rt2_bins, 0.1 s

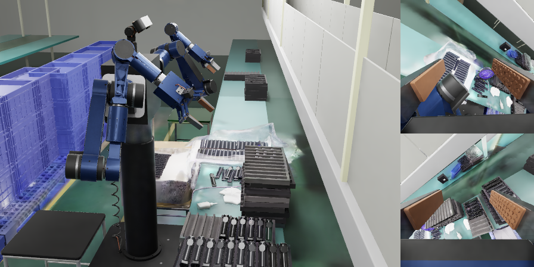R 317 -516 514, 77 0 -64, -33 -85 -41, 75. L 277 493 456, 76 -1 -65, 33 -85 40, 75. Camera 430 -1775 928, -10 93 -34, 99 11 0

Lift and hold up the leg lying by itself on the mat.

0 128 128 128 128 128 128 121 128 128 128 128 128 128 135
